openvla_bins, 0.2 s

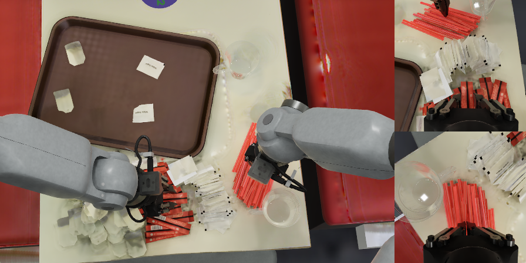R 143 90 1261, -2 29 96, -89 -45 12, 5. L -52 149 1235, 38 20 90, 6 97 -24, 25. Camera 1260, 0 -27 -96

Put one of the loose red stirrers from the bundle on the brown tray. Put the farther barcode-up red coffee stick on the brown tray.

128 125 120 128 128 128 0 128 126 121 128 128 128 46
